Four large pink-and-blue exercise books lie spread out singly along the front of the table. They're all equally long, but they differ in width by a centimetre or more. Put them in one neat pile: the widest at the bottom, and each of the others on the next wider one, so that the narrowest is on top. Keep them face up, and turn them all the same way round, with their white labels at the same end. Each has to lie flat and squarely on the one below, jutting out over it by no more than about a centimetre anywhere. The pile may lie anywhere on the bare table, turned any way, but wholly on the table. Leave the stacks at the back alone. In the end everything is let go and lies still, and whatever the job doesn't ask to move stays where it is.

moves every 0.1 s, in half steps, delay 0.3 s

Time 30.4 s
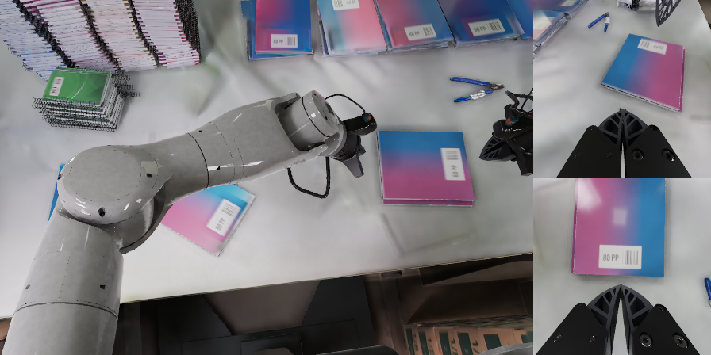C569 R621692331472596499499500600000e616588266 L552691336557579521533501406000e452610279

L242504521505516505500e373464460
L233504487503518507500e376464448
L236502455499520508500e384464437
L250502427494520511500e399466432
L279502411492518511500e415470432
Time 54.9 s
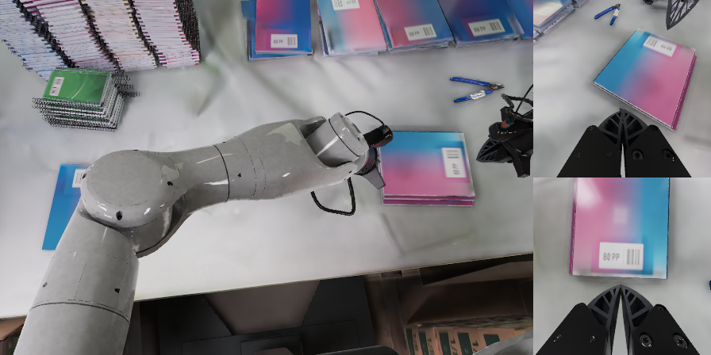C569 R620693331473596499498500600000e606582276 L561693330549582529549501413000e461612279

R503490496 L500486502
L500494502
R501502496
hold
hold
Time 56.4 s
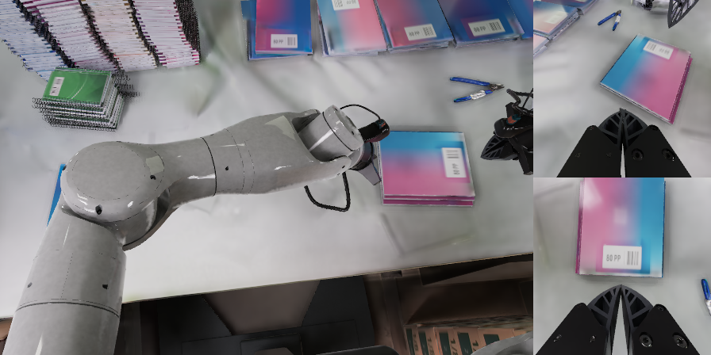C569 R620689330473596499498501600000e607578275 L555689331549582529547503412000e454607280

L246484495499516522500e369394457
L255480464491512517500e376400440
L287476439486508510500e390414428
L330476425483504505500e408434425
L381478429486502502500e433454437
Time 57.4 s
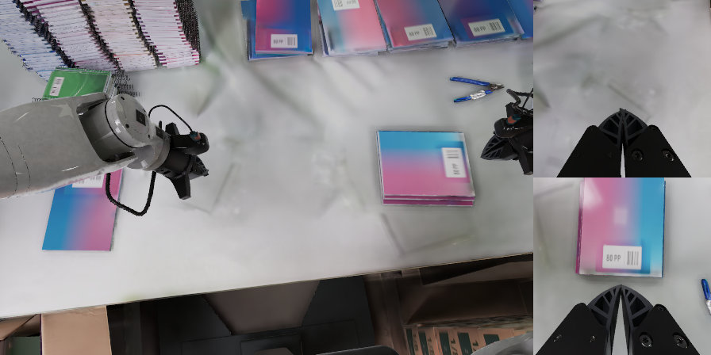C569 R620689330473596499498501600000e607578275 L471684318538592512525503403000e408573262

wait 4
L491504505e498500500
L463512517502498498500e496504497
L422522532504498499500e491506495
L377532538506498503500e487510490
L341538534507502505500e485512490
L309540517505506509500e484514487
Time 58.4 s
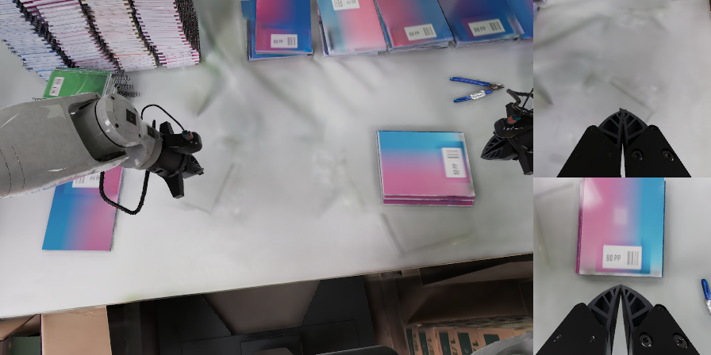C569 R620689330473596499498501600000e607578275 L466685320540591513524503403000e408573261

L285536493500510514500e482516485
L276526467497514518500e482514485
L280514446495516521500e482512483
L296504432490518523500e484512485
L325494430487518520500e488512488
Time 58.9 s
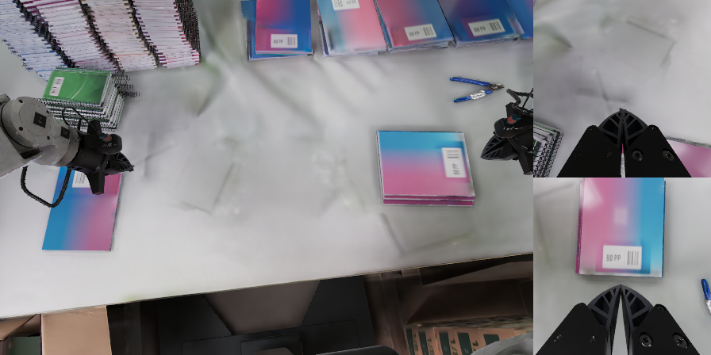C569 R620689330473596499498501600000e607578275 L424693323536592513515508401000e404576258

L366490439487514516500e491510491
L417492461492506511500e493504493
L466498483497502506500e497500495
L490500496
hold
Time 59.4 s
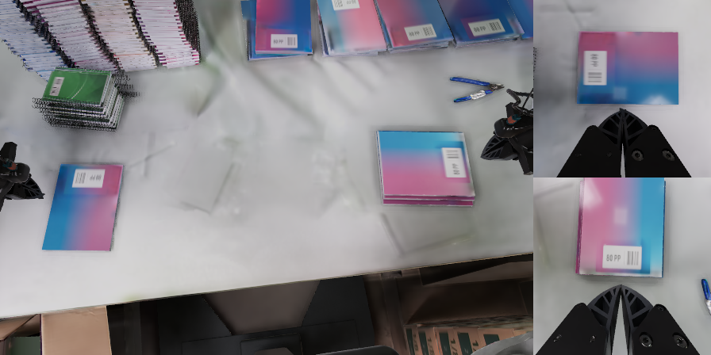C569 R620689330473596499498501600000e607578275 L383692308522597500499501400000e401578255

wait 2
R485502506502502502500e500498500
R442506521505506509500e493494505
R381510538508510515500e486490510
R325508546509510520500e477484515
R281502539507510521500e473478518
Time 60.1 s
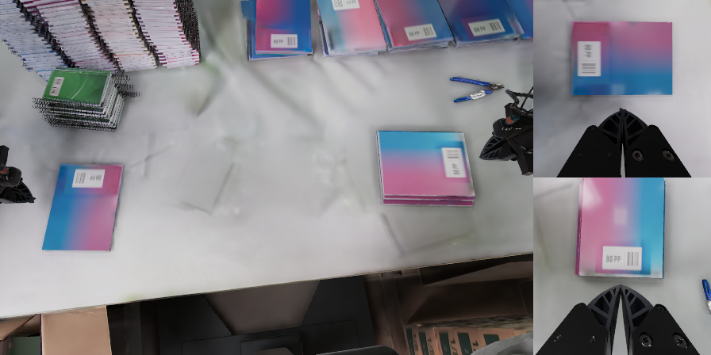C569 R618690331472596500500500600000e606578275 L380692307521598499498499400000e401579255

R260494519503510521500e469476519
R252484492501506518500e467474519
R263478461498500512500e465474517
R286472434495496507500e465474515
R320470419495492503500e468476513
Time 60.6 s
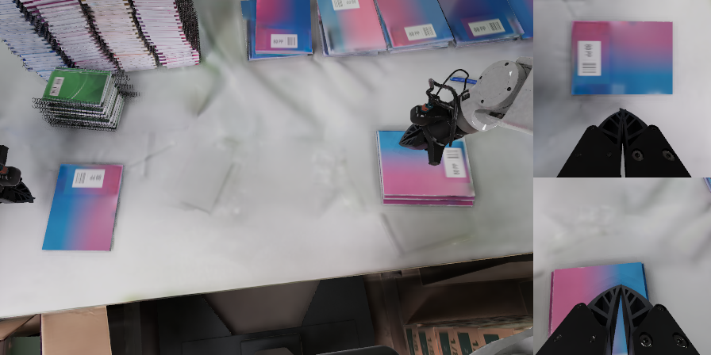C569 R572691339459591509513496599000e601574279 L380692307520598499498500400000e401579255

R359472415496490499500e472478510
R400478426497490495500e479484507
R443484453498492498500e485490504
R475492480e494496501
R494498499
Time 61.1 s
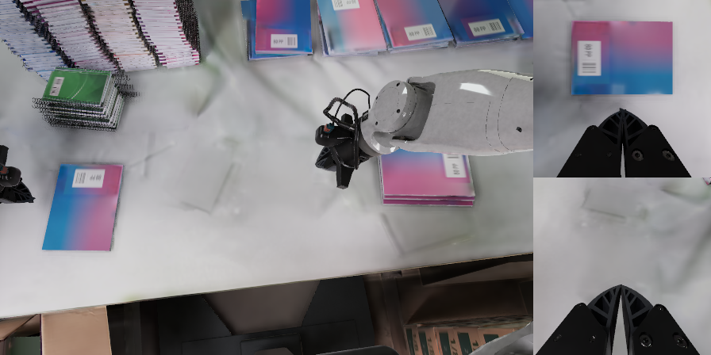C569 R528686322457590505510499599000e594569282 L380692307520598499498500400000e401579255

R496498501
R496498501
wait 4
R493502509502500498500e491502505
R469508528507500495500e471510520
R432516550511498494500e442524537
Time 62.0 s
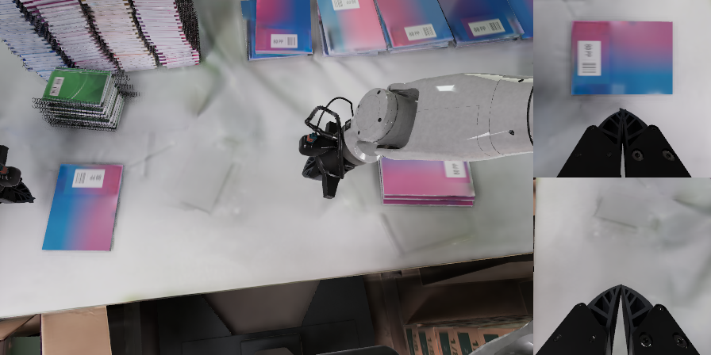C569 R523684318457590504508500600000e591568283 L380692307520598499498500400000e401579255

R384522559515496496500e411542549
R336528551516496500500e389560552
R291528526513496506500e372578545
R259524491508498513500e362592529
R244518454501502520500e361600511
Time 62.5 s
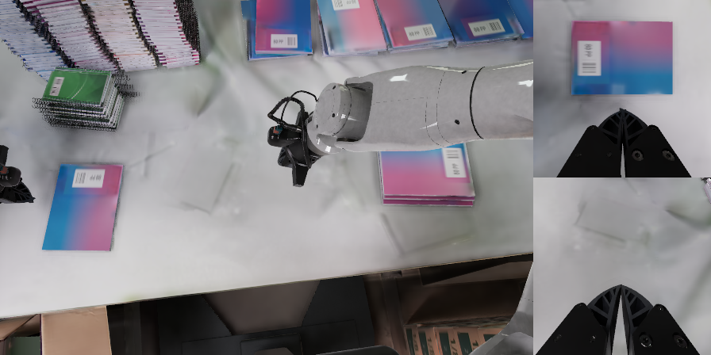C569 R507688328460591511507491599000e579574289 L380692307520598499498500400000e401579255

R255510421493506521500e368600492
R282502403487510520500e380592475
R319494403483510520500e400576466
R369492419484508514500e426556468
R424492452489506508500e457534477
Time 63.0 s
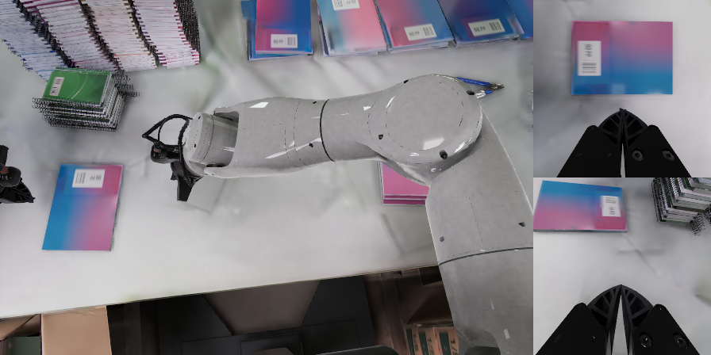C569 R449693320450585515512490599000e547596293 L380692307520598499498500400000e401579255

R471496481495504503500e483514491
R496500501
R501500504
hold
hold
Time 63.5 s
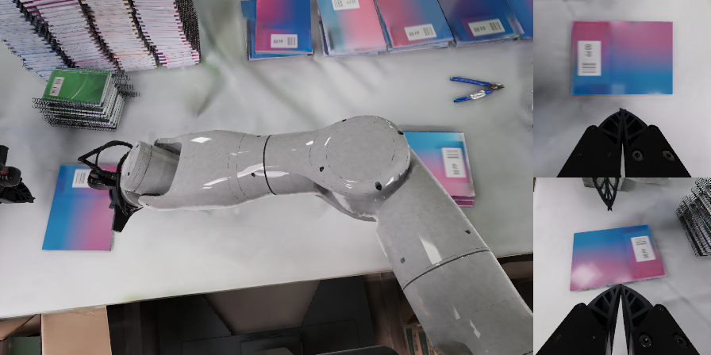C569 R426692306444582510517500599000e533607288 L380692307520598499498500400000e401579255

R498512502 L506510501
R494522499 L512520502
R494524497 L514520500
R496524497 L514522500
R496528501 L514526500
R496524499 L512524500
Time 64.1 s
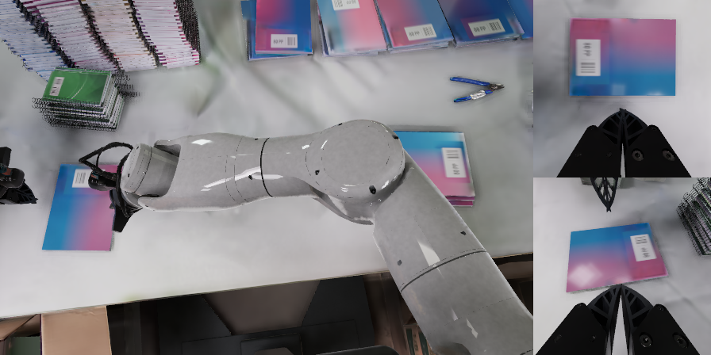C569 R425694306444582510518500598000e532608287 L380694307520598500498500400000e401580255

R498520500 L508518501
R498518500 L506516503
R500516502 L506514501
R498512502 L504512501
R496508501e499516494 L508506501
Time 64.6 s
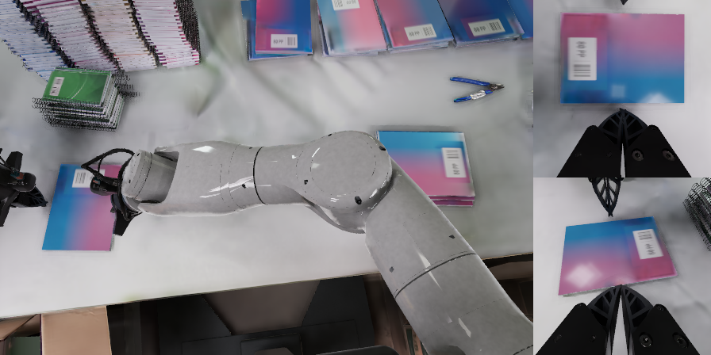C569 R424699305444582510518500598000e529611285 L383699307521598499498500400000e402582257

R492504499e497516493 L512502502
R490500498 L514500502
R491500503 L510500502
R494502501 L508500501
R494500501 L510500502
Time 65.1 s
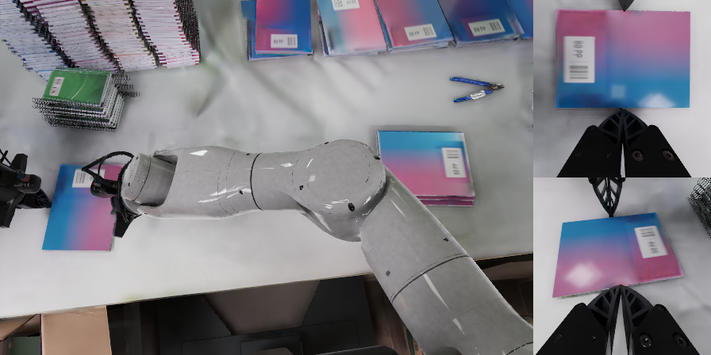C569 R423701305444582510517500598000e528614284 L384701307521598499498500400000e402583257

R492496501 L510498502
R492494501 L512498500
R496494497500504502500 L514498500500504498500
R501494494 L518498501500506498500
R508494487500508502500 L524498502500510498500
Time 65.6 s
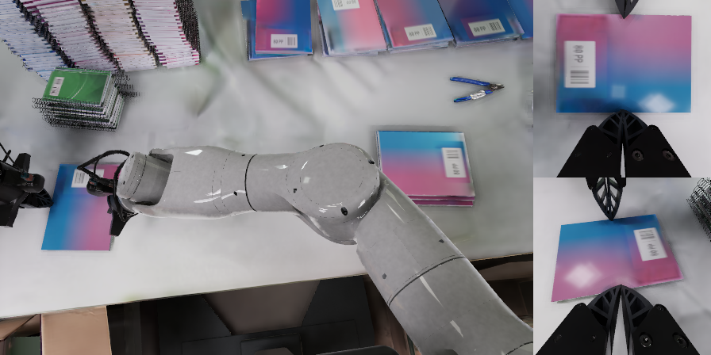C569 R421701306444582510518500598000e527614283 L385701307520598499499500400000e402583257

R512494486500510502500e527518506 L530498505500512498500
R515494480498512502500e534522505 L535496508500516498500
R517492482497514504500 L538496506498518498500
R510492485499508504500 L530498505498512498500
R512494486500510502500 L532500505500512498500
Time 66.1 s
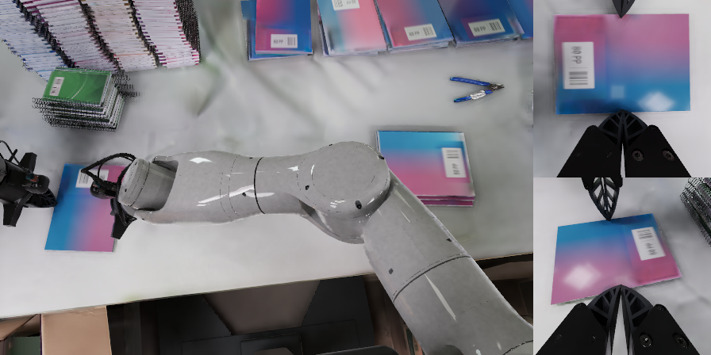C569 R424701305446583515525499597000e530616284 L388701307520598499492500400000e403581258

R517494484500514502500 L536500506500516498500
R510496485498508502500 L532498503498512498500
R510496487498508502500 L532498505500512498500
R516494488500514502500 L536498506500516498500
R512496488499510504500 L532500503498512498500
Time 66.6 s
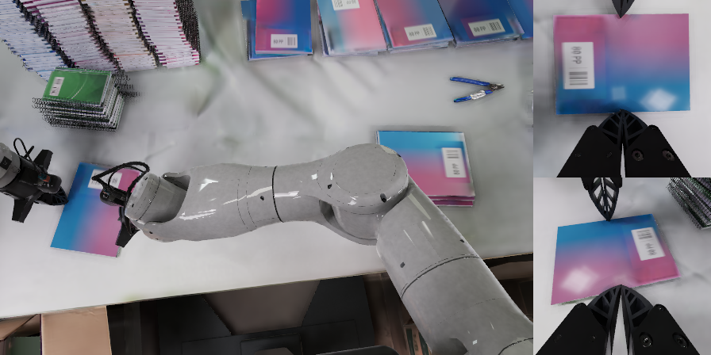C569 R429701302447583520535499594000e537620285 L394701308519598496481500402000e405580260

R510494487499510504500 L532500503498512498500
R516494490500514502500 L538500504500516498500
R512496488500510502500 L534500503500512498500
R512496490500510502500 L534498505500512498500
R516496488500512502500 L538498504498516498500
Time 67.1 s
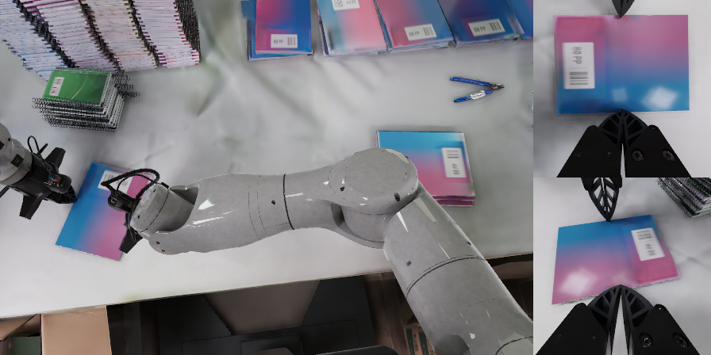C569 R434700299449582526545500589000e540623284 L399701309519598494471499404000e407579262

R510496489500508502500 L532498503498512498500
R512496490500510502500 L532498503500512498500
R516496490500514502500 L536500502500514498500
R511496492500510502500 L532500503498512498500
R511496492500510502500 L532498503498512498500
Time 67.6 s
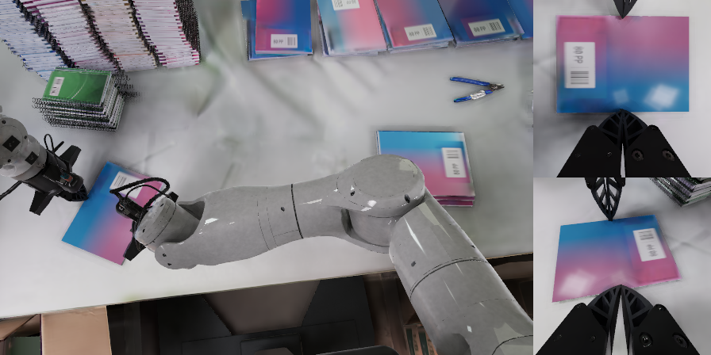C569 R438700297452582530553500585000e544626283 L404701310518598492462500407000e410578264

R515496492500514502500 L536500502500514498500
R509496491500510502500 L532500501500512498500
R509496491500508502500 L532500501498512498500
R515496492500512502500 L536500500498514498500
R513496494500510502500 L533500499498512498500
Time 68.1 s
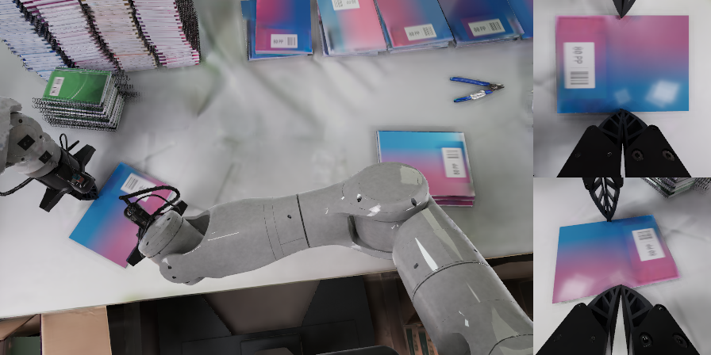C569 R442701294455582535561500579000e546629282 L410701311517598491453500412000e412577266

R511496494502510502500 L531500499498512498500
R513496494502514500500 L536500502498514498500
R509496493500510500500 L533500499500512498500
R509498491500508502500 L531502499500512498500
R513498492500512502500 L535502497498514498500
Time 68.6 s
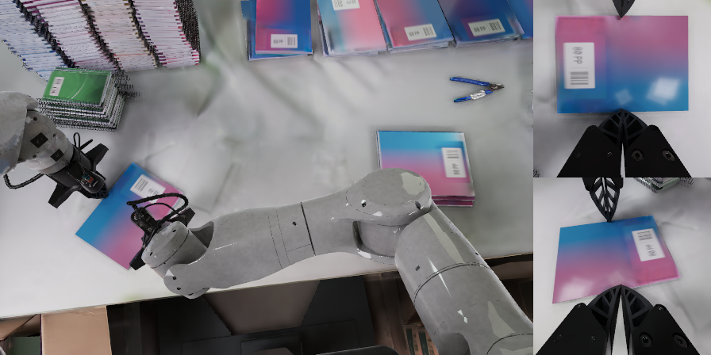C569 R445700292459582539569500573000e547632281 L415701312516598489445500417000e414576267

R511498496500510502500 L531502499498510498500
R509498495500508502500 L527504496498510500500
R513500496502508500500 L529504494498510500500
R511500496500508500500 L529504496498510498500
R507500497500506500500 L523504495498508498500
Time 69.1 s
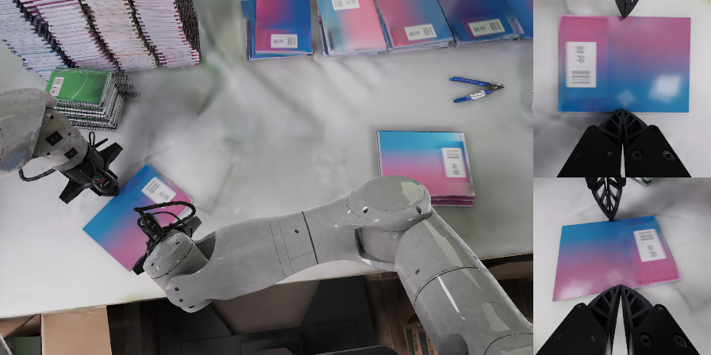C569 R448700290462582542575500567000e548634279 L420701313515598488438500422000e417575269

R509502495 L510502500
R513502492 L501498506
R516502488 L492498511
R518502487 L488498514
R516500486 L488498512
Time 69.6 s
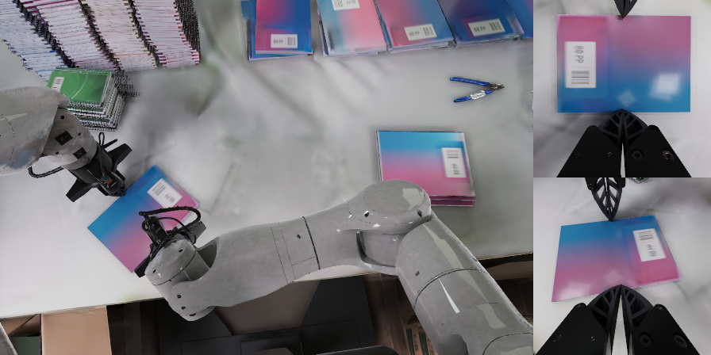C569 R451701288464582544578500563000e549635278 L424701313515598486433500425000e418576270

R514498490 L490498511
R511496492 L493496509
R509494493e505488509 L495494507
R507486495e502484512 L499482506
R504474499 L500474502
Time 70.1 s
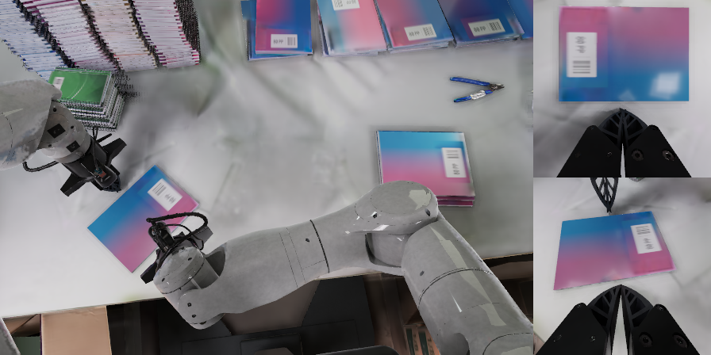C569 R454700286464582544578500563000e552636278 L420700315515598486433500425000e418577271

R502480498 L502478502
R500478502 L500478500
R502476502 L498474498
R500478502 L498478500
R502490500e498484512 L498488500
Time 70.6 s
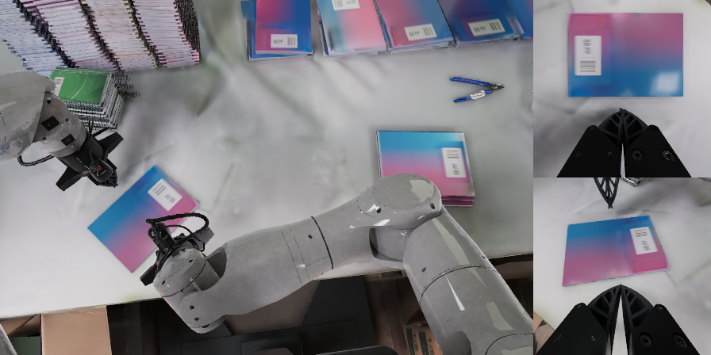C569 R455696285464582544578500563000e552633280 L420696317515598486433500426000e418575270

R502498502e498486510 Le491500495
hold
hold
hold
hold
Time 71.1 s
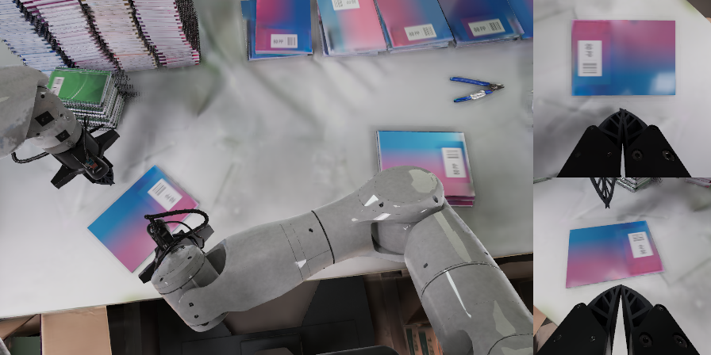C569 R455693285464582544578500563000e552631282 L420693317515598486433500426000e417573269

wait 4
L498498498500496498500e496496497
L489492490503484494500e486484486
L474482482508466489500e472468469
L460472473512448486500e459454449
L451466464517434482500e450446432
L450464456518422476500e444444416
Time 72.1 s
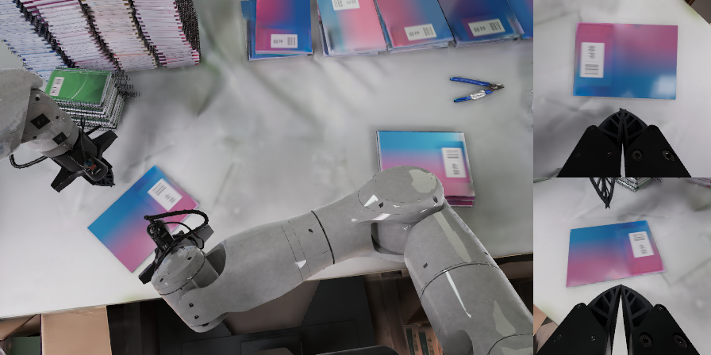C569 R455693285464582544578500563000e552631282 L419692315519597489439503421000e415571266

L451466450518410473500e442452402
L456474445519402471500e444462392
L467486436517398470500e447476386
L485498429511400469500e453490387
L508510424505406466500e458506394
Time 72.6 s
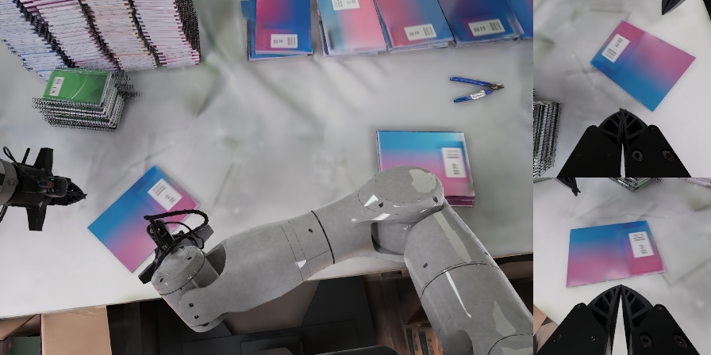C569 R455693285464582544578500563000e552631282 L408686305534591523504522403000e403561248

L528520423499416467500e464518405
L548524426493428469500e472524421
L558522440490444472500e479526438
L554518454491460478500e485524455
L537510473496476487500e490516472
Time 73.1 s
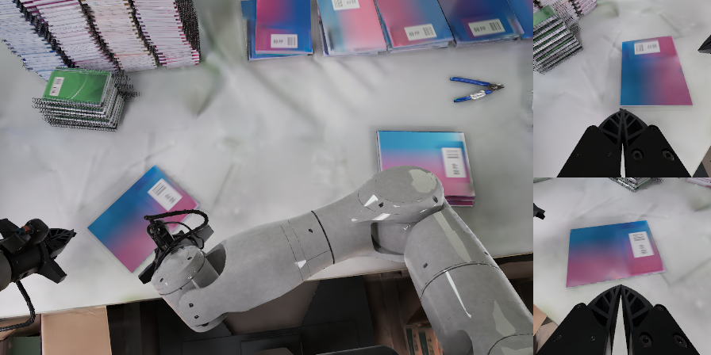C569 R455693285464582544578500563000e552631282 L408689286524582552579514441000e392560224

L516502490499490494500e496506487
hold
hold
hold
hold
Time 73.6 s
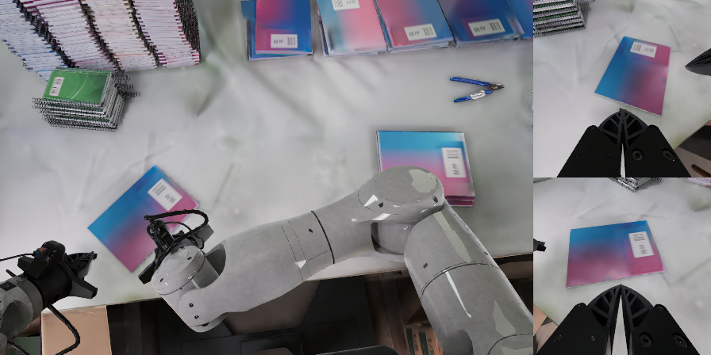C569 R455693285464582544578500563000e552631282 L417692278521582553593500462000e389564215

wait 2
R498500500e502500500
R493502503502498502500e500498502
R485502508501496504500e499494504
R477504515503492507500e499492506
R471502520505490509500e497488508
R466504523505488509500e495486509
R461504526507484509500e493482509
R459504528507482509500e490480511
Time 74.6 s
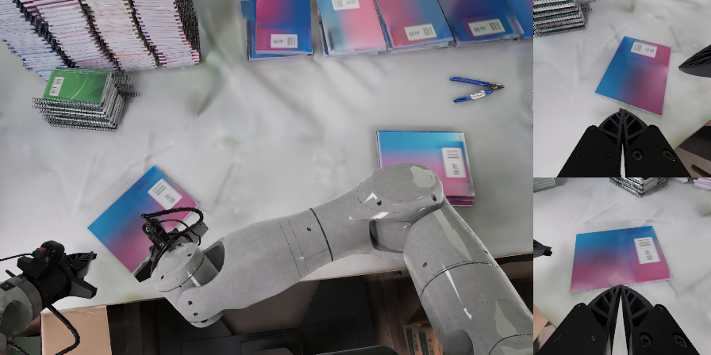C569 R451693286458580544575503566000e551630283 L417692278521582553593500463000e389564215

R459504528507480509500e490478511
R457502530509476507500e488476510
R459504532509474507500e488474512
R463504533509472507500e488472512
R468504534509472505500e488472512
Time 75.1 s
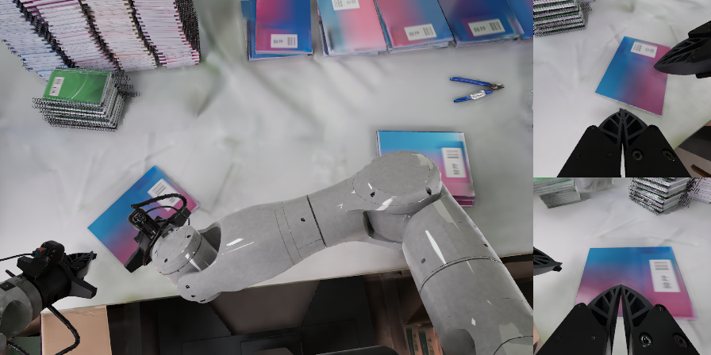C569 R440694292444573539562506578000e549625285 L417692278521582553593500463000e389564215

R473504532510470502500e488470510
R479504531508468499500e486470510
R487504532509468497500e488468510
R497506534509468495500e488466510
R503506533507466493500e489466508
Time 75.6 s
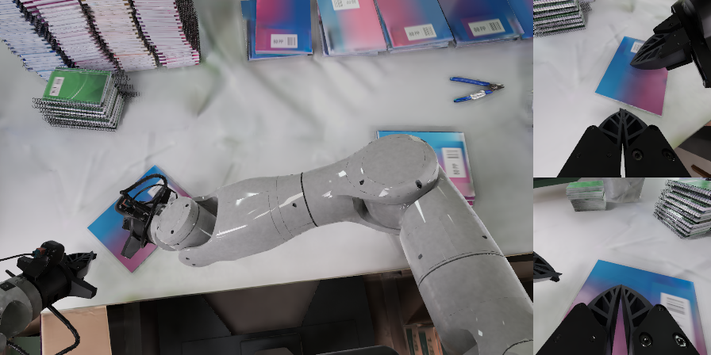C569 R430694298431567526538503592000e546618288 L417692278521582553593500463000e389564215

R513506534508468489500e489466508
R522506538506470487500e489466506
R531504537504470484500e489466506
R538502540505474483500e489468504
R542500541505476483500e491468505
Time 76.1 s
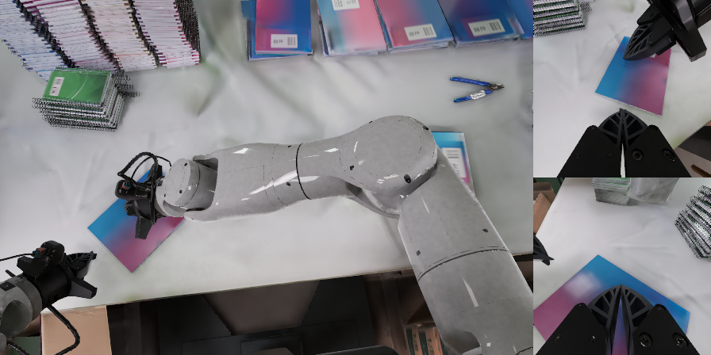C569 R430696305429570508508497600000e543610290 L417692278521582553593500463000e389564215

R546498540503476482500e490470502
R550494540503480480500e491472503
R550490540503484480500e491474503
R549488536501484482500e492476501
R547488534501488482500e492480501
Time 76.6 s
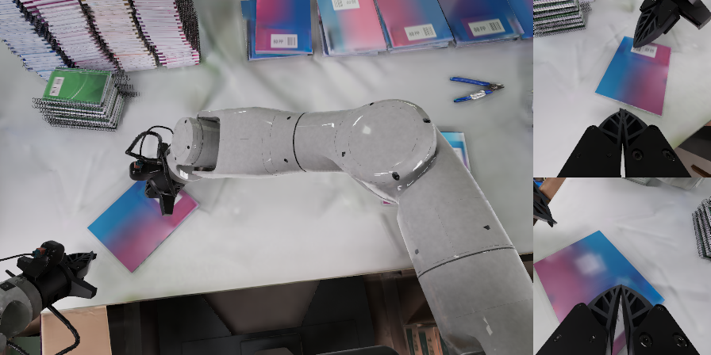C569 R441696313441580493483496598000e541602292 L417692278521582553593500463000e389564215

R542488531502490484500e494482501
R535488524502492488500e496484499
R531490521502494490500e496488499
R524492518501496492500e496492499
R513494510e496496499
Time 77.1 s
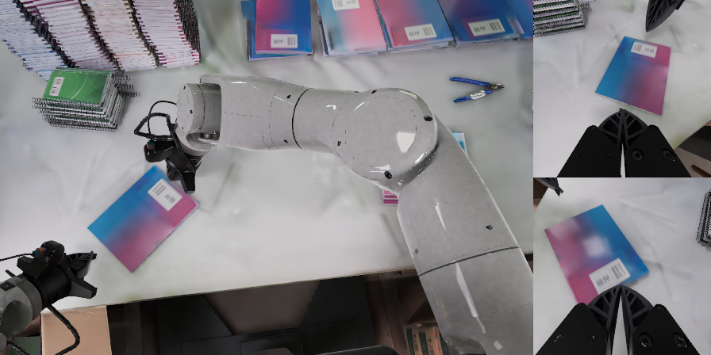C569 R453693320455588487470499595000e539596292 L417692278521582553593500463000e389564215

R503498505e498498500
hold
hold
hold
hold
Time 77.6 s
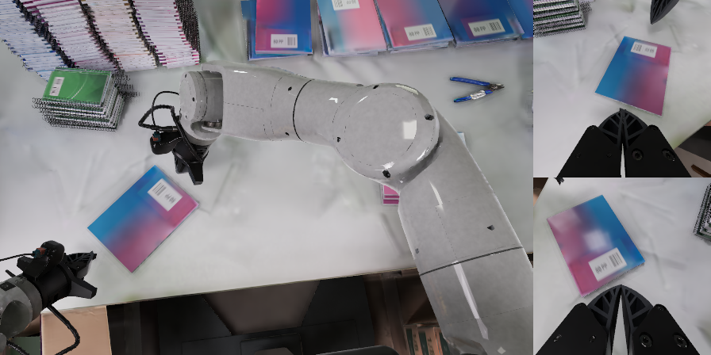C569 R457692323460590486468500595000e539594292 L417692278521582553593500463000e389564215

R498506498 L500506502
R497512495 L501514504
R495518493 L503518505
R495518493 L505516505
R495518493 L503516505
R497518493 L503516505
R497520495 L503518505
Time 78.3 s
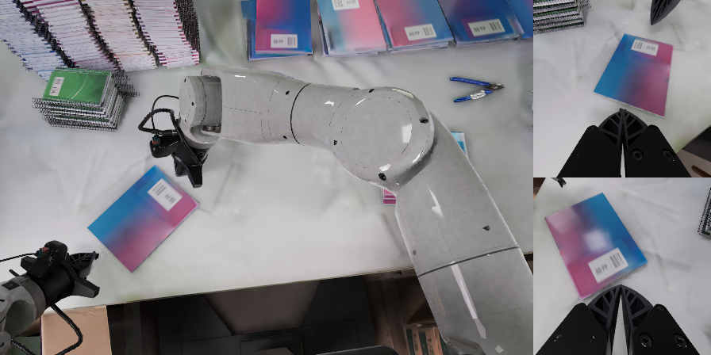C569 R456694322460590486468500595000e538596292 L417694278521582553593500463000e388567214

R497520495 L503518505
R498520498 L503518505
R498518498 L503518505
R500516500 L502514502
R498512500 L502510502
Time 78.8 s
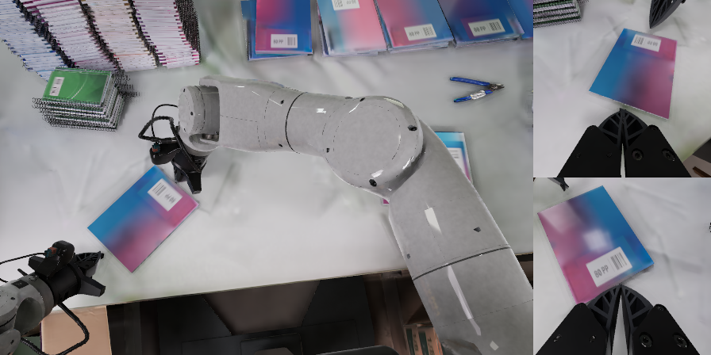C569 R455698320460590486468500595000e536599291 L418699279521582553593500463000e387573213

R496506497 L503506505
R495502493 L505502509
R495502493 L505502509
R493502491 L505502507
R493502491 L505500507
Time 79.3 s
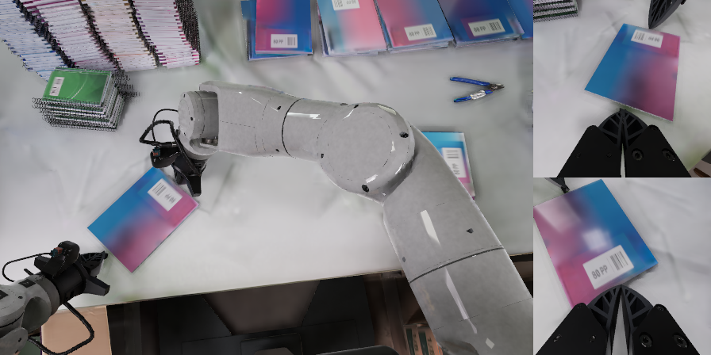C569 R454701320460590486468500595000e535601290 L419701280521582553593500463000e386577211

R493502491 L505500507
R493500491 L505498507
R491500491 L507494507
R492496489 L507492507
R490494486 L509488509
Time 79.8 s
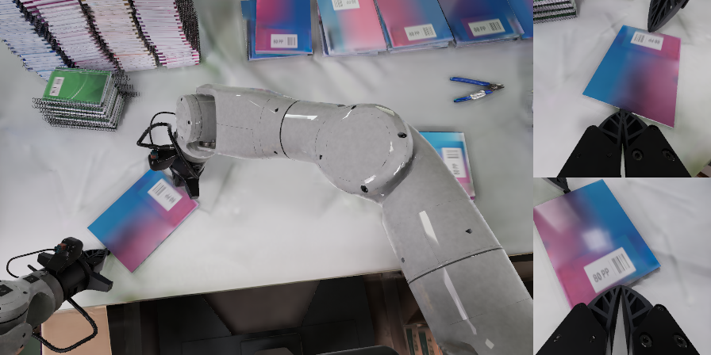C569 R453702319460591487468500595000e535601290 L420702281521582553593500463000e386579210

R490490484 L508482511
R488486486 L510478514
R488482484 L510474512
R488480484 L511472510
R491478482 L511472510
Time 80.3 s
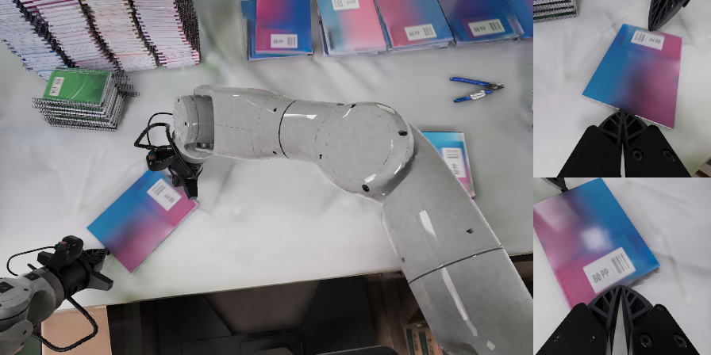C569 R453701319461591488468499595000e535600290 L420701281520583552593500463000e386578211

R491478482 L511472510
R489484482 L511480510
R488492484 L509486509
R491496482 L511490508
R491498482 L511492508
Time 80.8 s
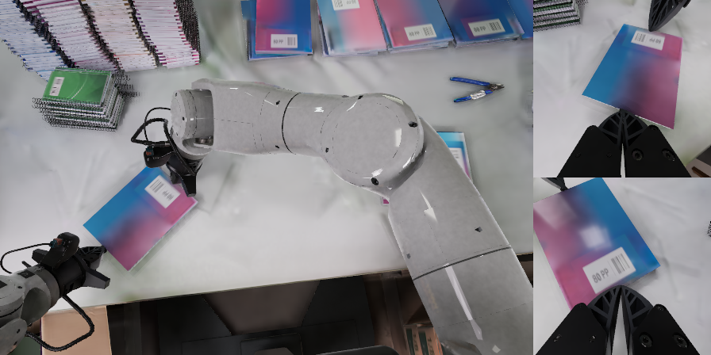C569 R453697319461591489469498595000e536597291 L420696282520583552593501464000e387573213

R491498482 L511492508
R488496484 L511492508
R490498484 L511492508
R490498484 L511492508
R490498484 L511492508
R490498484 L511492508
R490498484 L511492508
R490498484 L511492508
R490498484 L509492507
R496494485496500501500 L515490510
R502492484 L521486511
R510488485496502501500 L528482514502504498500
R516486486 L532480517504506499500
R508488485 L526482516504506499500
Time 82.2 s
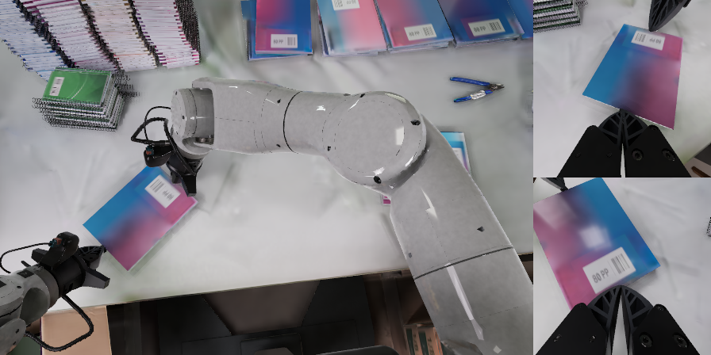C569 R454696319461591488469499595000e537596291 L420696282520583552593501464000e387572213

R508490485498502502500 L526482514504506499500
R515488484 L532482517504506499500
R521486485495502503500 L536480518504506499500
R515488484 L534480517505506497500
R515490484498502502500 L534482517503506496500
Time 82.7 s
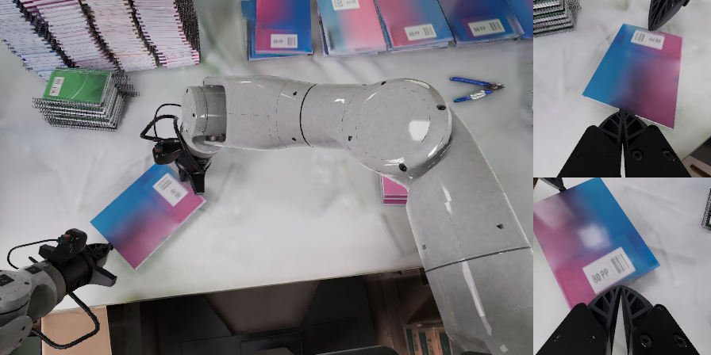C569 R459694319461592490472499596000e542593293 L424694283521583551592501461000e387572213

R517490484 L536484518502506498500
R519488485495502503500 L538482518505506497500
R515490484 L536484516505506497500
R515492482495502503500 L536486514505506497500
R517494482498502502500 L538486514505506497500
